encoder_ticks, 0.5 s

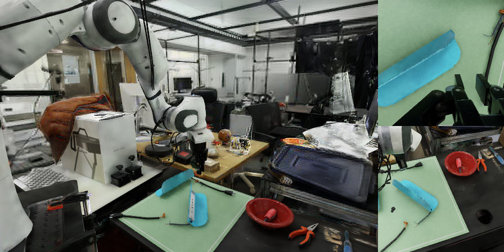R joints 13 51 -2 -99 4 158 75, 666 134 141, 12 4 -99, 91 38 12, 24. Camera 146 -540 552, 55 80 -23, 82 -57 -2
2201,2629,2021,919,2093,3843,2899,24

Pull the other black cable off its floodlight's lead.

2194,2747,2014,1110,2111,3784,2936,24
